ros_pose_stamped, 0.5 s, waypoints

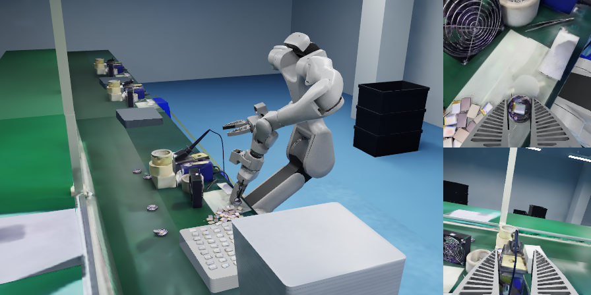R 254 -183 221, 98 -4 -17, -1 -98 17, 59. L 337 129 23, 22 -32 -92, -82 -57 0, 40. Camera 973 1684 865, -32 -88 -34, -94 35 0
right_pose: {position: {x: 0.2536, y: -0.1832, z: 0.2207}, orientation: {x: 0.762, y: 0.051, z: 0.641, w: 0.071}}
right_gripper: {position: 0.0588}
left_pose: {position: {x: 0.3373, y: 0.1285, z: 0.0231}, orientation: {x: 0.868, y: -0.455, z: 0.177, w: 0.091}}
left_gripper: {position: 0.0403}

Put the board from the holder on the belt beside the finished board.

right_pose: {position: {x: 0.2536, y: -0.1832, z: 0.2207}, orientation: {x: 0.761, y: 0.055, z: 0.643, w: 0.070}}
right_gripper: {position: 0.0598}
left_pose: {position: {x: 0.3501, y: 0.1345, z: 0.0731}, orientation: {x: 0.868, y: -0.456, z: 0.177, w: 0.088}}
left_gripper: {position: 0.0343}
